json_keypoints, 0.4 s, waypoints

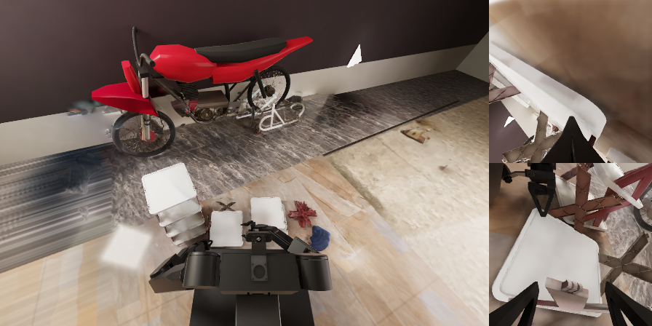R 334 49 154, 21 86 -46, 80 12 59, 69. L 294 271 27, 49 -56 -67, 12 80 -59, 0. Camera -123 65 1420, 64 -2 -77, -1 -100 2
{"right": {"points": [308.3, -55.1, 208.8, 298.3, 43.5, 127.6, 369.3, 53.9, 180.7]}, "left": {"points": [235.3, 338.7, 106.6, 294.9, 279.0, 20.7, 292.6, 263.0, 32.5]}}

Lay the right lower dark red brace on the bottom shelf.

{"right": {"points": [312.2, -51.9, 201.8, 324.1, 48.8, 135.3, 352.2, 53.3, 156.6]}, "left": {"points": [234.3, 340.2, 105.5, 291.9, 281.0, 17.9, 289.7, 264.9, 29.7]}}
